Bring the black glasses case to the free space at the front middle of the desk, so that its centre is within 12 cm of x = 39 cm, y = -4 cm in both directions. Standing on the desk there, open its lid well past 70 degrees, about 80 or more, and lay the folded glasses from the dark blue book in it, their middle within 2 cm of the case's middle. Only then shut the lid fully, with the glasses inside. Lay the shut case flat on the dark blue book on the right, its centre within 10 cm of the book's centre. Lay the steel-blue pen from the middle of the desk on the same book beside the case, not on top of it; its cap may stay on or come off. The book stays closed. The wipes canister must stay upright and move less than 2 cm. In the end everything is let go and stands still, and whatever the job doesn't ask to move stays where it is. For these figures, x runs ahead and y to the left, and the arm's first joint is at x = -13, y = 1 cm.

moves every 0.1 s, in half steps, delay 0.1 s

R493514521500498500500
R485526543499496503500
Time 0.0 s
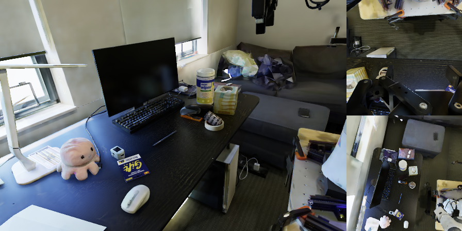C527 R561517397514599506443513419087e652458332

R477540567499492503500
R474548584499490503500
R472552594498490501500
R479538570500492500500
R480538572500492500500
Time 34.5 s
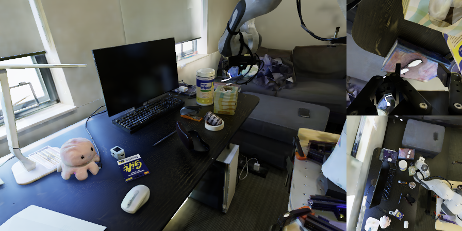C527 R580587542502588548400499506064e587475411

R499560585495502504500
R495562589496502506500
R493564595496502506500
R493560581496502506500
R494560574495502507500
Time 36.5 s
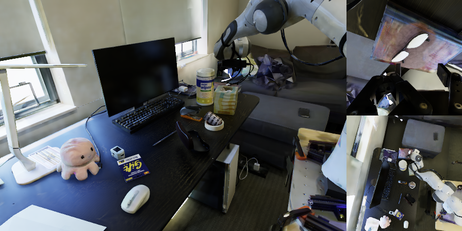C527 R580596570501587549401495511064e589503429

R496534502495500504500
R499524503
R499510503
hold
R498494501e510494502
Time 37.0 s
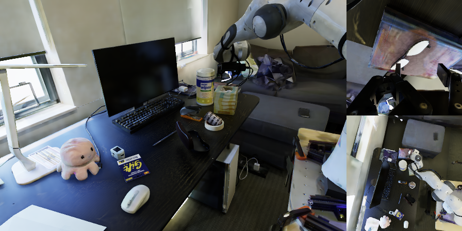C527 R580601570500588547401493512064e590506430

R499494498e509492500
R503496496
R505496496
R504496494
R499496494
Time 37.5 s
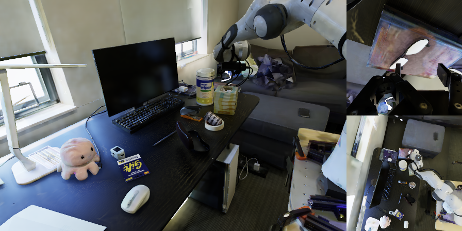C527 R579601571499588547401493510064e591506431

R499494494
R502496495
R504498494
R504500494
R504502494
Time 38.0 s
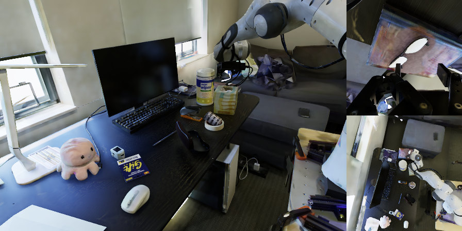C527 R579600571499588548401493510064e591506430

R502502495
R500500496
hold
hold
hold
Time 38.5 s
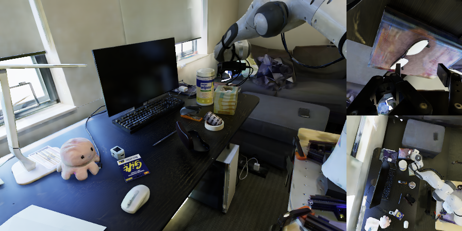C527 R580600570499588547401493511064e591505430

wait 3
R495522509
R490542516
R489564523
R487578533
R489578541
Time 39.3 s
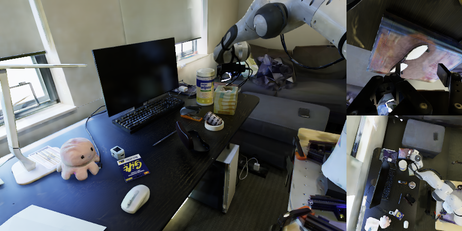C527 R578605569499589546401494511064e591508431

R494574547
R499560543
R500548538
R497532530
R494520525
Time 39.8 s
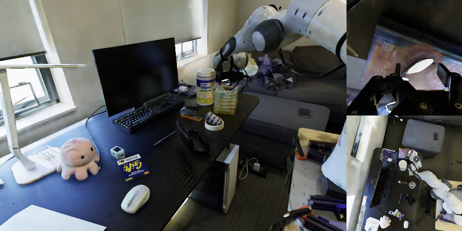C527 R578615572500589546401494511064e591518433

R493512521
R494510519
R497510517
R499510516
R496508515501500502460
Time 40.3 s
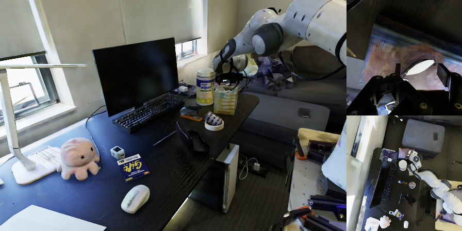C527 R578616573500588547401494511064e592521434

R491496518501500502460
R487490515501500502460
R483492511501498502469
R482494509503498501479
R485498505503498501489
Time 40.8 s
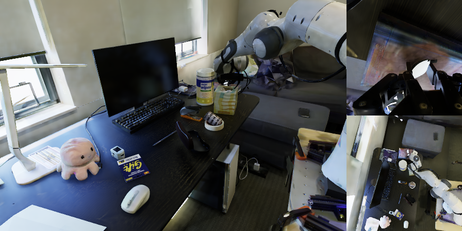C527 R579617575500588547401494512029e593523434

R487498504501498502491
R487498502501498502491
R489498501501498502490
R493498499
R493498499
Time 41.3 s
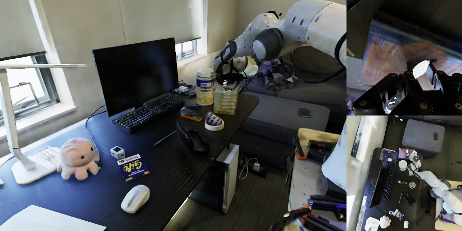C527 R578617575500588547401494512029e593524434

R495498498
R496498500
R497480495
R497462490
R499440485
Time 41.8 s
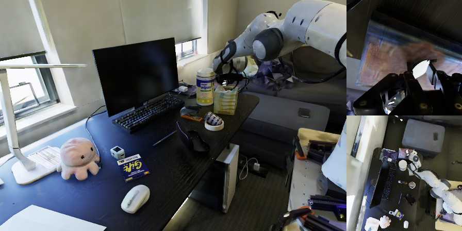C527 R577617575499588547401493511029e593523434

R501418479
R506424479
R510438480
R515460480
R515474481
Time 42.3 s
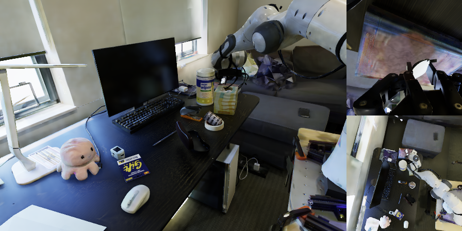C527 R575609575498588548401492511029e592518433

R516482483
R519494484
R521508483
R520518486
R514520491
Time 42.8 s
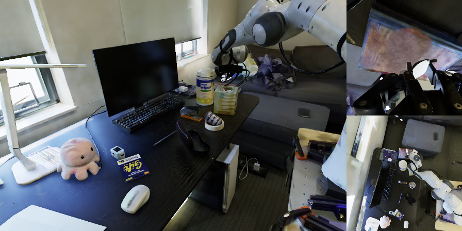C527 R576604573498588548401492510029e591512432

R505514497
R499504503
R496500506
R497498508
R497498508
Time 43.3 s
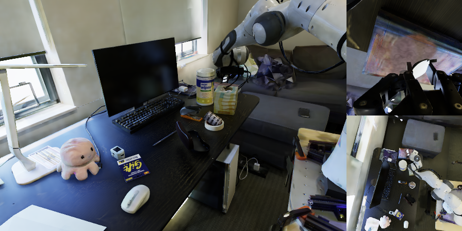C527 R578606572499588547401493511029e591512432

R499498507
R499498507
R499500507
R498500505
R498502505
R500504504
R501506502
R501506502
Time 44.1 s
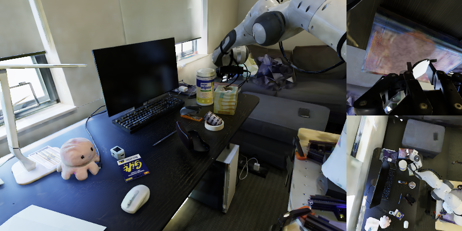C527 R577606572499588548401493511029e591512432

R503506501
R501504502
hold
hold
hold
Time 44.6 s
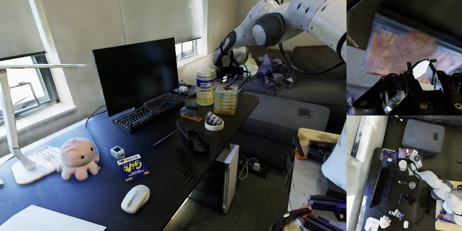C527 R577607573499588548401493511029e591513432

hold
hold
hold
R500466487
R500432478
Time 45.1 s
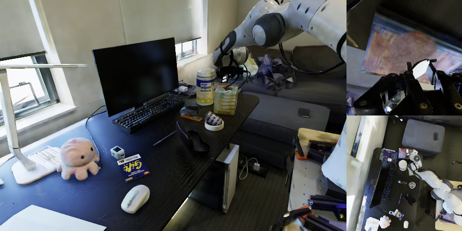C527 R577606573499588548401493511029e591510431

R500404440498498501490
R498390401
R497410370493494499490
R497434352493490499490
R500458344493488499490
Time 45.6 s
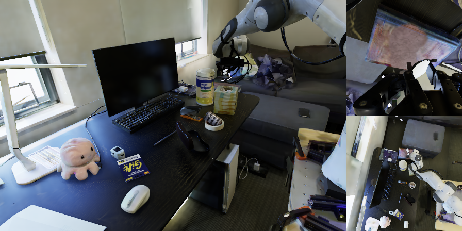C527 R576591566498588547401492510029e589497426

R505478369495490498490
R503482369496490500490
R499480369498490501490
R494476365498488501490
R494478383498490501490
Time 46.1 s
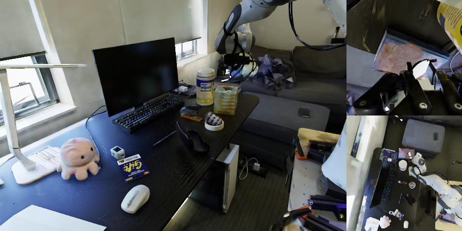C527 R576589551497589545401492508029e589482418

R491476380498488501490
R491476376499488503490
R489476367499486503490
R491480386501488502490
R489480381501488502490
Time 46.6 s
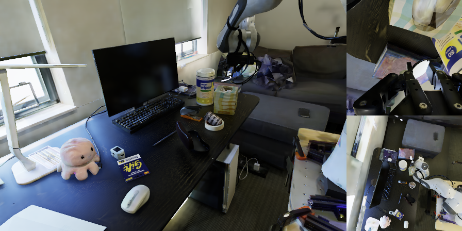C527 R574586536494590543400491504029e591472410

R485482378501486502490
R481484369498486501490
R485486387500488500490
R483486386500488500490
R481488383501486502490
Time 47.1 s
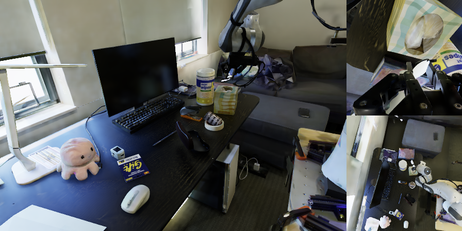C527 R571585520491591540400490499029e593463401

R479492375500484500490
R486492393501486502490
R481492392501486502490
R477494389501486502490
R473498380501486502490
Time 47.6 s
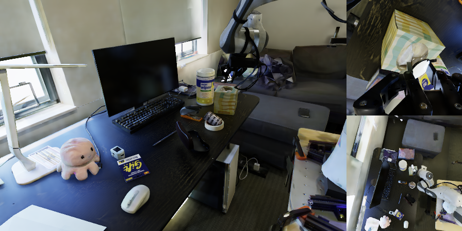C527 R566586506488592538401489495029e595458394

R478496395503486501490
R475498394503486501490
R474500392503486501490
R468502384501486502490
R476500400501488502490
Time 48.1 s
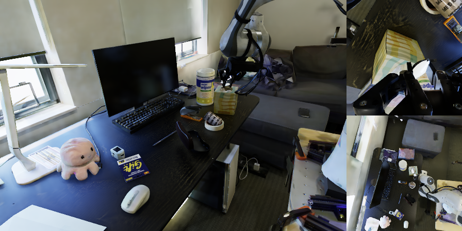C527 R560588491485592535401488488029e597455388

R475500399501490502490
R476500396502490504490
R470502388502488504490
R477500402502490504490
R479500401503488501490
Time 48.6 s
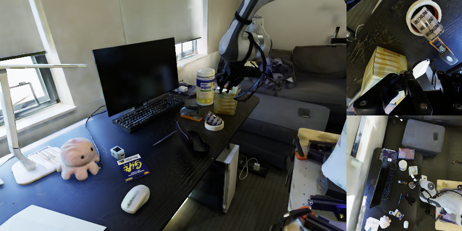C527 R553590477482593532402486484029e597453384

R480500399503488501490
R474502388503488501490
R481500405504490503490
R481500400502490504490
R481500400502490504490
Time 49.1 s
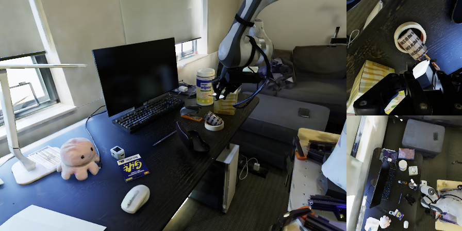C527 R547592464479593530403485479029e597452379

R480502394502488504490
R492498415504488500490
R494500414504488500490
R496500413504486500490
R489504403504486500490
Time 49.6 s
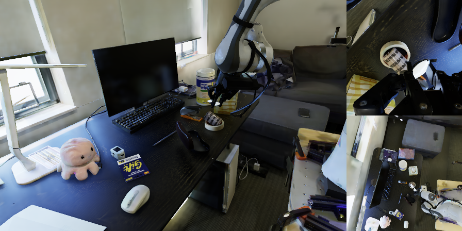C527 R540595450476594526405483475029e596451376

R496500419504488500490
R495506425504488500490
R490514429506488499490
R486520431506488499490
R480534436506490499490
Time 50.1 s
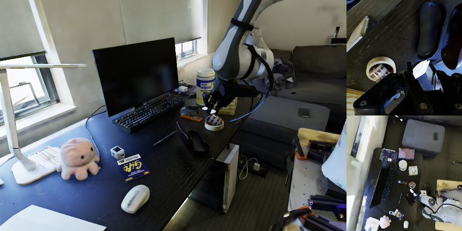C527 R532597436474594523407481470029e594451375

R480544445506494499490
R481546456506496499490
R488538470506498499490
R485534478
R484528486
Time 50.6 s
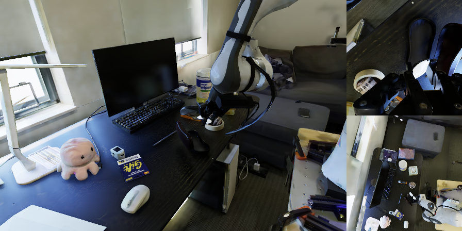C527 R527604428473594522407481468029e589454379

R485524487
R488522490
R494518492506498499490
R497516493506498499490
R497514495506498499490
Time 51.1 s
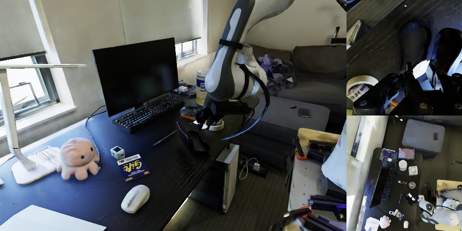C527 R523608427473594522407481468029e584458382

R497514495506498499490
R499510494506498499490
R505506496508498498490
R507502497508498498490
R510500497508498498490
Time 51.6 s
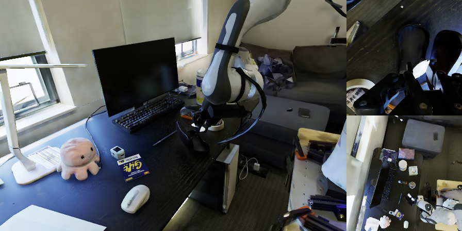C527 R521610426473594522407480468029e582459384

R512498497508498498490
R513496498508498498490
R513498496506498499490
R513498496
R513498496
